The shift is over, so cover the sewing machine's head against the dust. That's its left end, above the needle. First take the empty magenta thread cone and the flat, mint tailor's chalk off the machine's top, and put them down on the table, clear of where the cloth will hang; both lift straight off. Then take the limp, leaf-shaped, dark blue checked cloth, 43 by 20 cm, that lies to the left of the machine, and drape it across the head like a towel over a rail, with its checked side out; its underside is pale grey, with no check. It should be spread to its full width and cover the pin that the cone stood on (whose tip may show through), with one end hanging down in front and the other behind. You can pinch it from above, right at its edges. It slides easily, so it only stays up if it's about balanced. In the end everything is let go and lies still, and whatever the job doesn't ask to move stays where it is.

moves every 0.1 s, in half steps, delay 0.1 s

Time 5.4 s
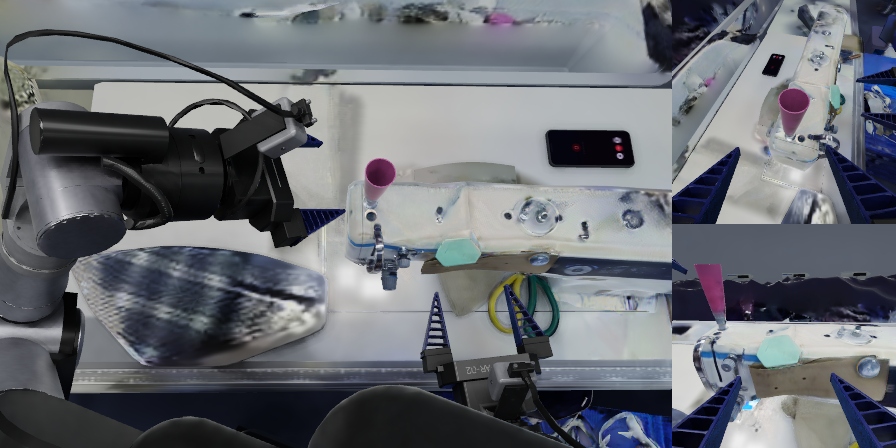C572 R547672284488506599599499512090e562652148 L505648310581555523528500404088e416655266

R495494504 L504496494e493492504
Le491494499
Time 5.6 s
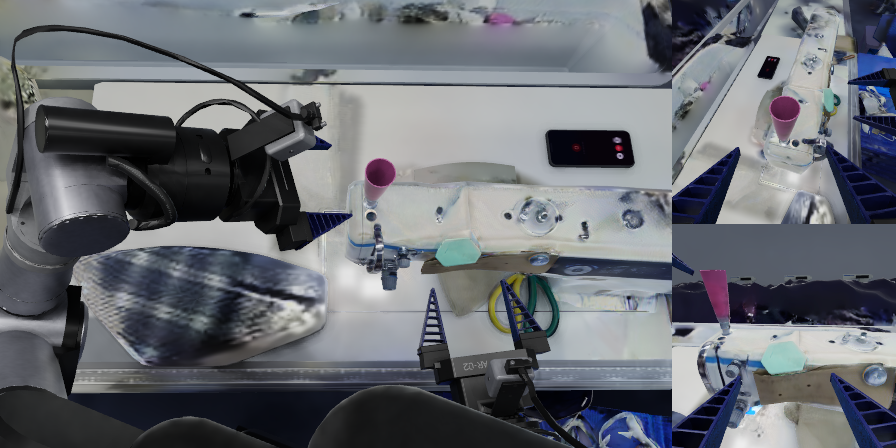C572 R547672285488505599599499512090e562653149 L505648310581554522527500404088e416654267

hold
hold
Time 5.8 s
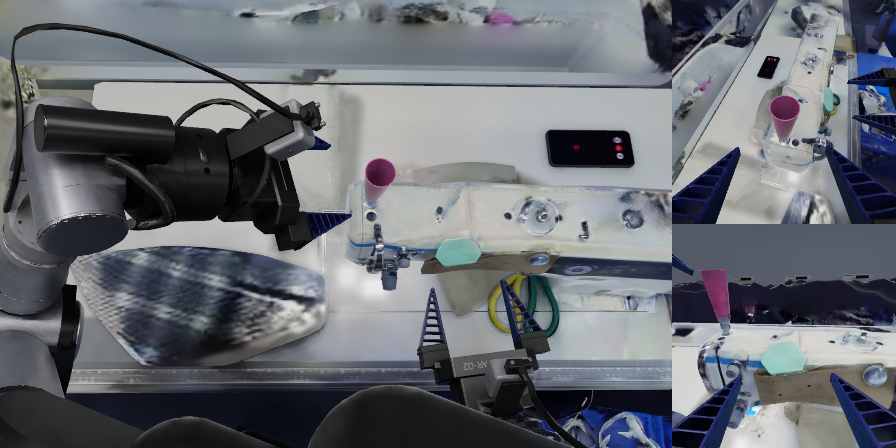C572 R547671285488505599599499512090e562653149 L505648310581555522527500404088e415654267

hold
R497504511500502500500 L509508501
R496510518499504498500 L518518503
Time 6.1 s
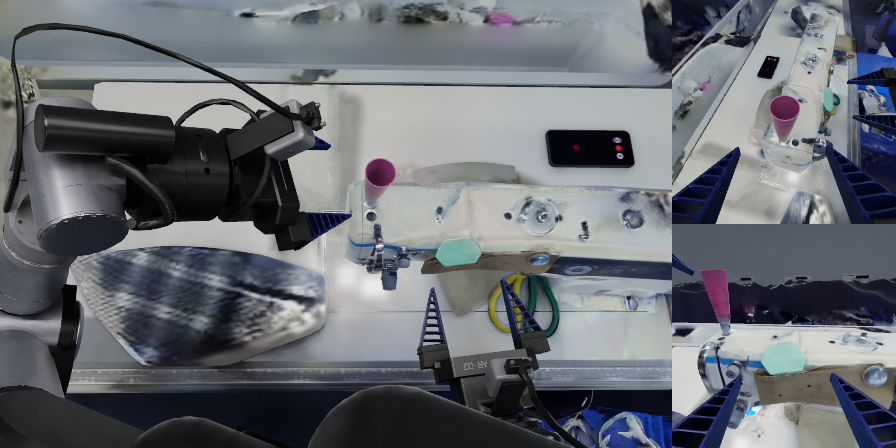C572 R547672286488505599599499512090e561654150 L506649310581555522527500404088e416654267

R492516534500506500500 L535530505500500500489
R490518546498508501500 L547538508502502499489
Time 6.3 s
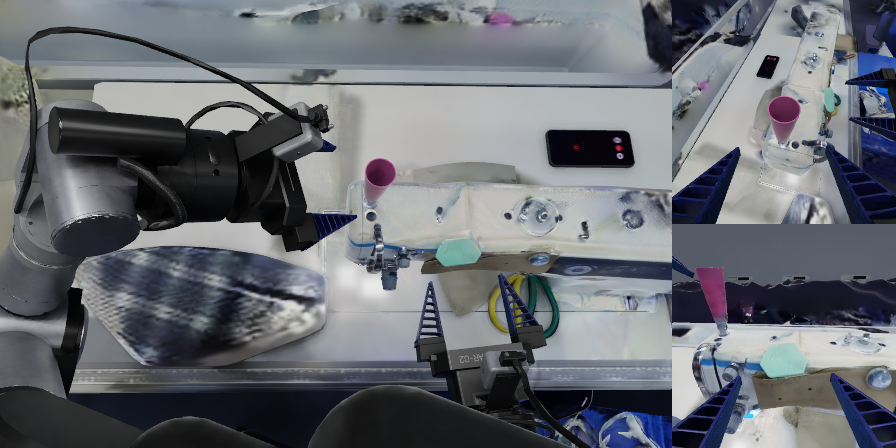C572 R546673289491505599600499509090e558656152 L509651310580555523527500404083e418656267

R492510545498504501492 L547534508500502500479
R494504538500500500492 L541528510500500500484
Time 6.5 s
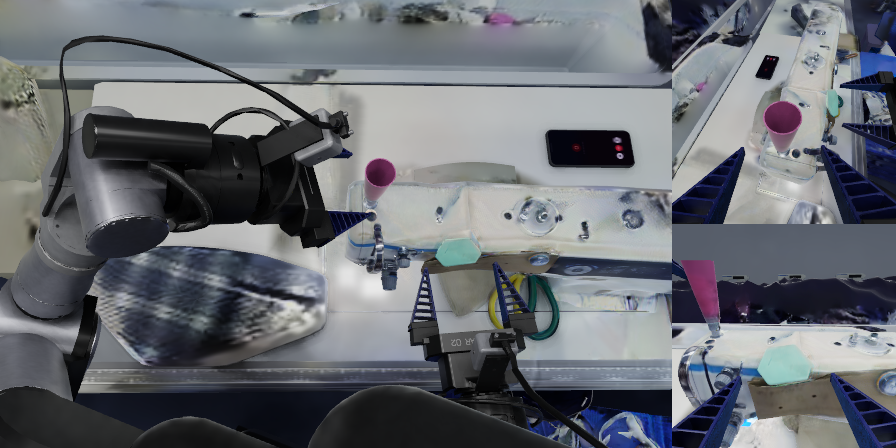C572 R545674293492506600600499508087e556660156 L514655311581555522526500404071e420657267

R498502526500500500494 L532518508500500500485
R499504517 L520512504500502500493
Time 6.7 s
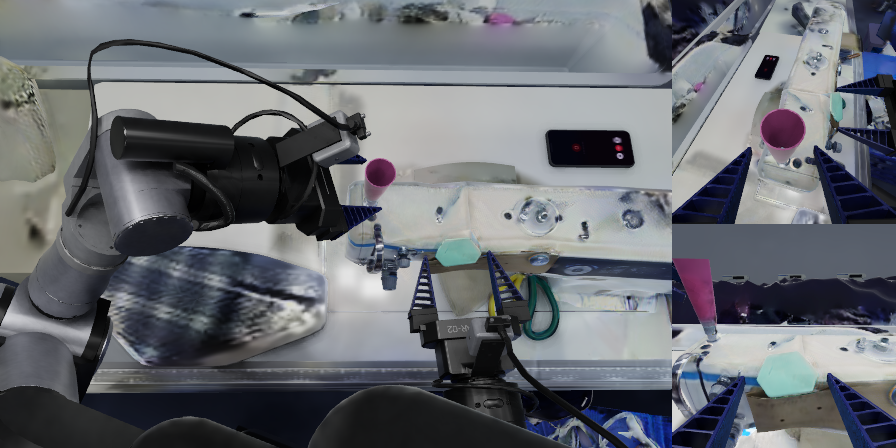C572 R545674296492506600600499508082e555661159 L517658312581555522526500404060e422658267

R501502508500500500463 L509504503502500499460
R501502504500500500464 L503500503502500499462
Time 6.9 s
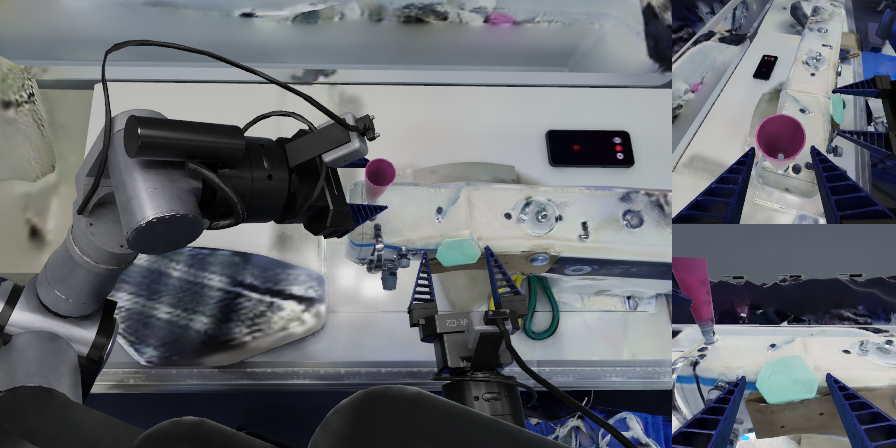C572 R545674297492506600600499508075e555662160 L518658312581555522526500403051e423658267

R502502499500500500478 L503498501500500500475
R502502499500500500487 L500498500500500500492
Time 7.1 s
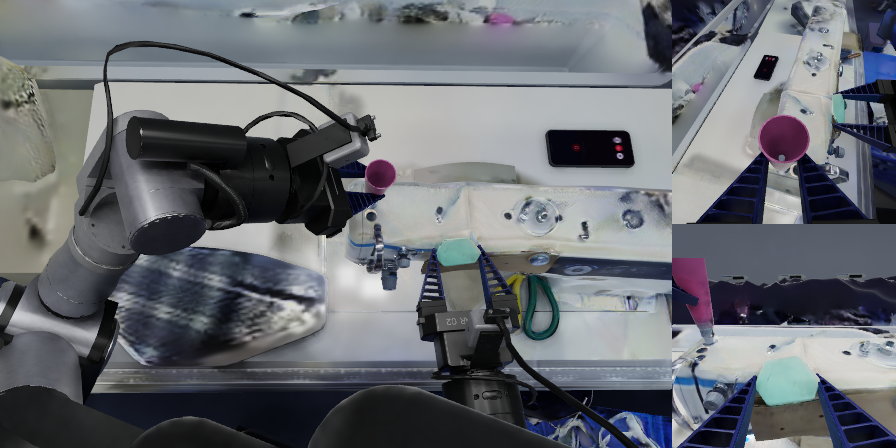C572 R545674297492505600600499508059e555662160 L518658312581555522526500404028e423658267

R502502499500500500487 L500498500500500500492
R502502499500500500487 L500500500500500500492
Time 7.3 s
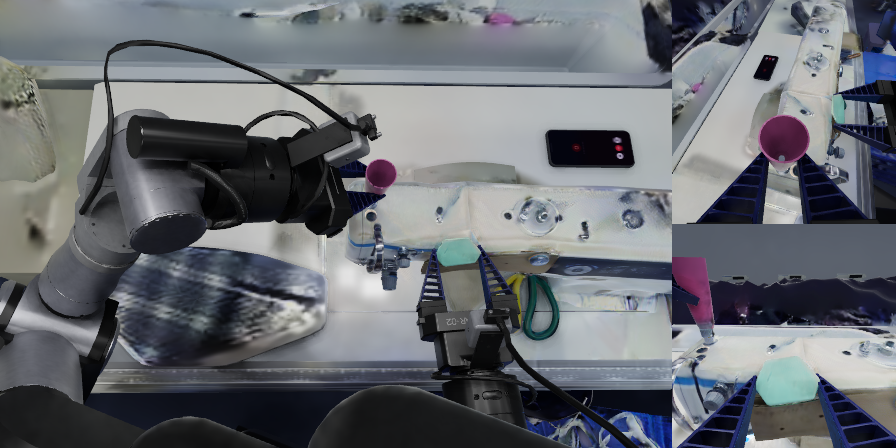C572 R545674297492505600600499508059e555662160 L518658312581555522526500404028e424658267

hold
hold
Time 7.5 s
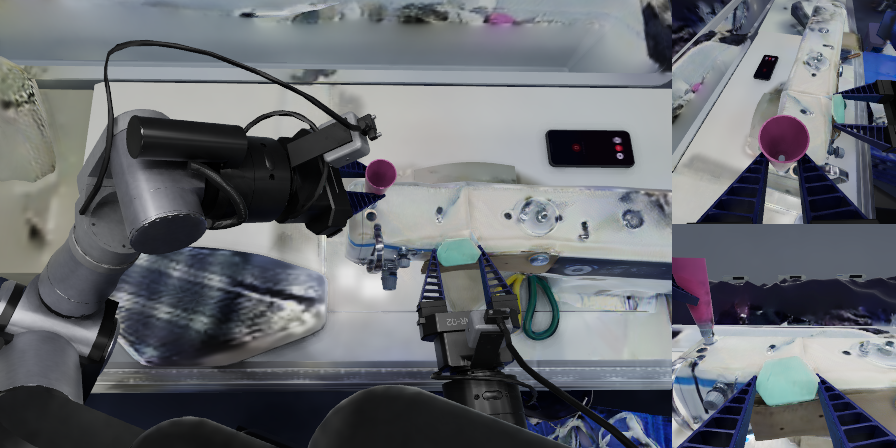C572 R545674297492505600600499508059e555662160 L518658312581555522526500404028e424658267

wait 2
R500496500 L500486500
R499490498 L500474500
R506474492 L499446503
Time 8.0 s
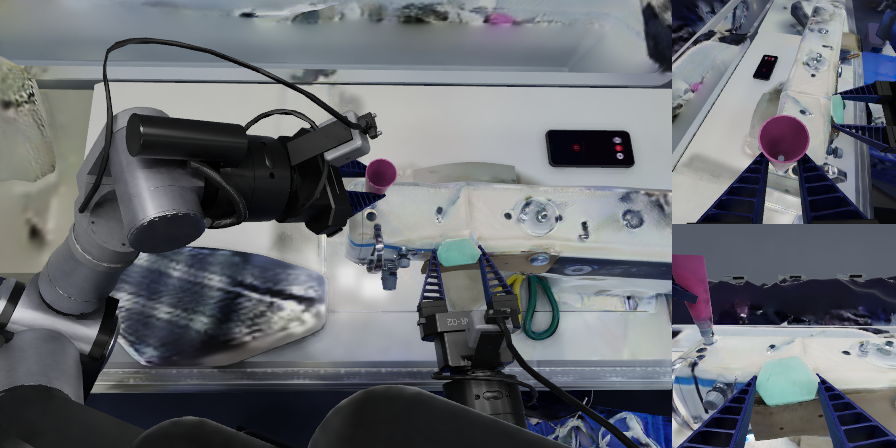C572 R545674297492506600600499508059e556662160 L518657312581555522526499404028e424658269

R510460486 L497426503
R543470471501500502490 L447446519504486499490
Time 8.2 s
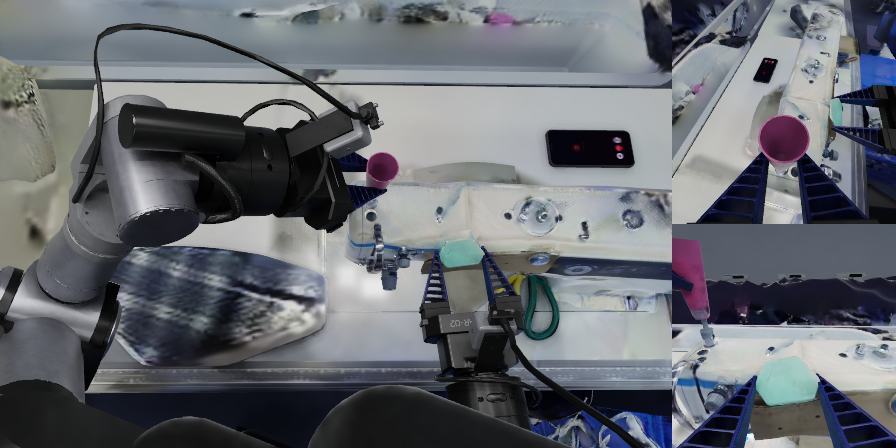C572 R546670296492506600600499508059e558661158 L518649312581555521526499404028e424655273

R570490458 L401476533504472499490
R584508455493502498490 L373506538500466500490
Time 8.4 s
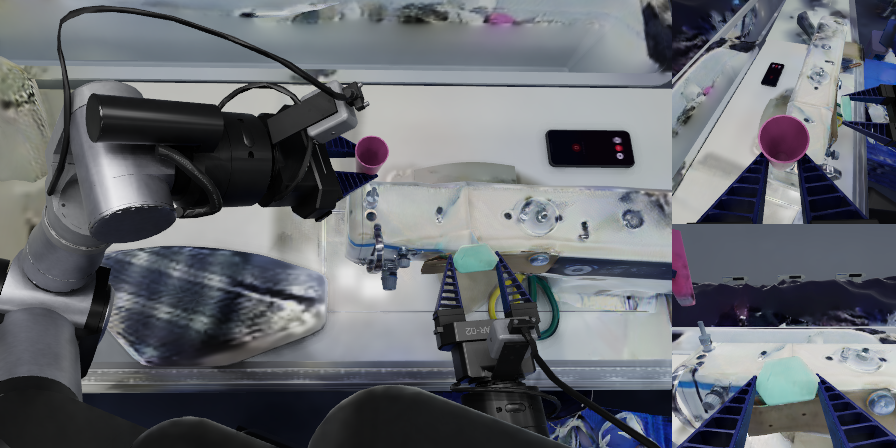C572 R553670292492506599600500508059e564657155 L508646316579554530535500406028e420654271

R583516458489502499490 L370514539500466500490
R581530465485504499490 L369522543498464501490e440504419
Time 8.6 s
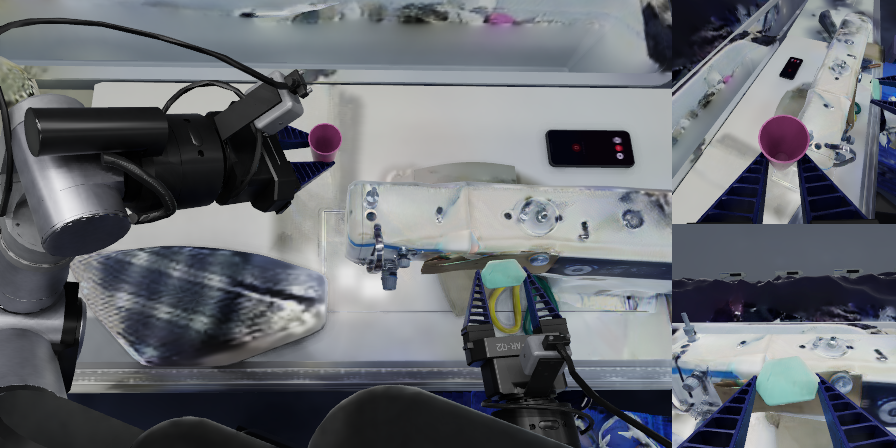C572 R562672287493510599600501507059e571652151 L495647320575554539546500411028e413654264

R581544471478504499490 L371526545500464500490e451504421
R578554476474504498490 L375536550500466500490
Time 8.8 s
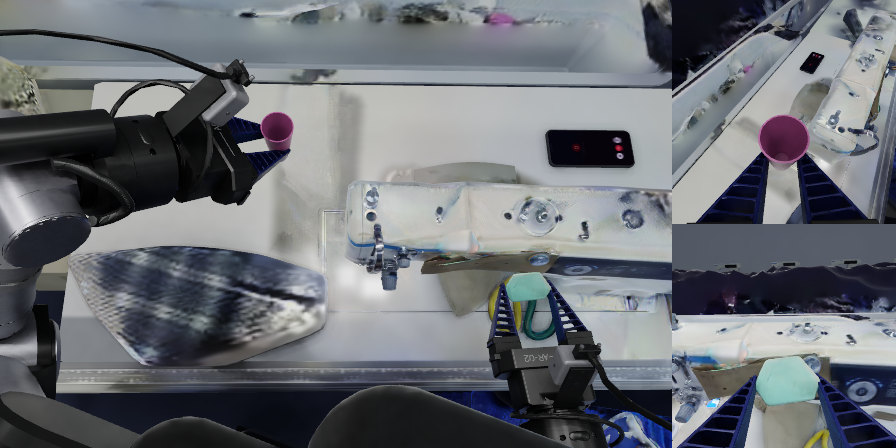C572 R570676284494518598600501505059e577648149 L482649324569554548557500418028e408655255

R577554479474504498490 L378546553498466501490
R576554481474504498490 L385558559498464501490
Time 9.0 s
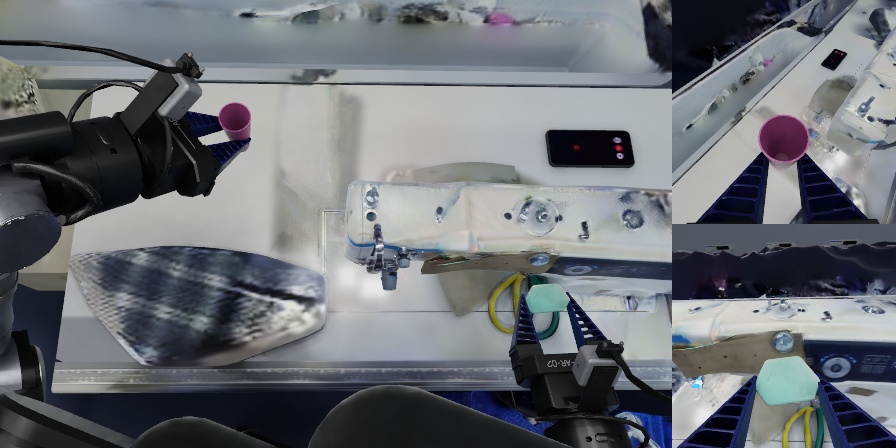C572 R578682282496528596600501504059e584644150 L470654330563554556566500425028e406657248

R576556481474504498490 L392568561498466501490
R576556481474504498490 L402578562497468499490
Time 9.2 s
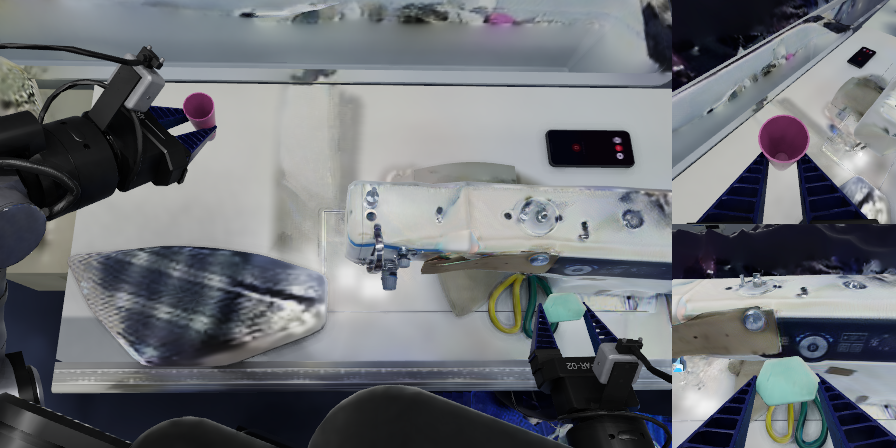C572 R586688280498537593600501502059e590639151 L459660336555554563575501434028e407658243

R576556481472504499490 L407582564497470499490
R576556481472504499490 L412588565497470499490
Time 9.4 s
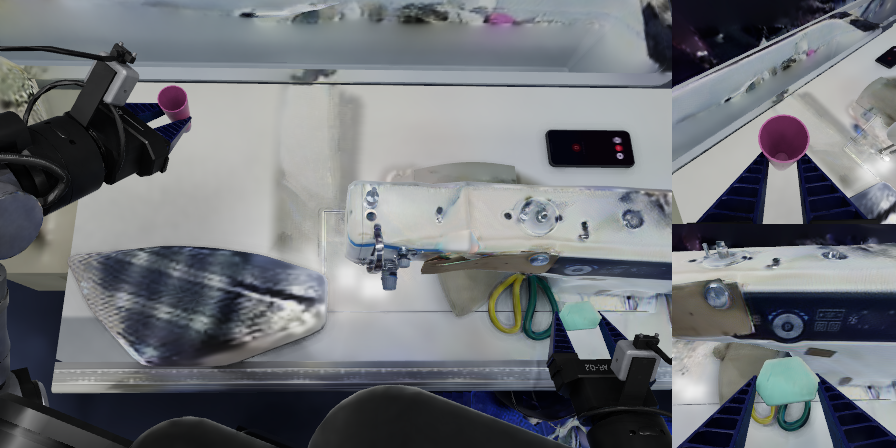C572 R594695277499546589600501500059e597635154 L449668343548554569582501442028e409660240

R576556481474504498490 L412588565497470499490
R566560482474504498490 L416588564497472499490
